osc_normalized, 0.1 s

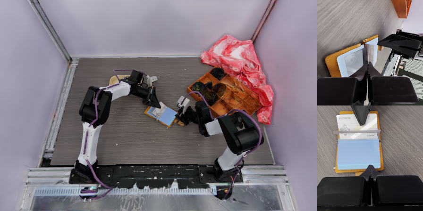R 309 -115 22, 51 74 -43, 82 -57 1, 0. L 361 -19 39, -12 -86 -49, -28 -45 85, 0. Camera -158 -29 966, 49 1 -87, -1 -100 -2

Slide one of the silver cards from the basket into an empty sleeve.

[0.000, 0.000, 0.000, 0.000, 0.000, 0.000, 1.00, 0.000, 0.000, 0.000, 0.000, 0.000, 0.000, 1.00]
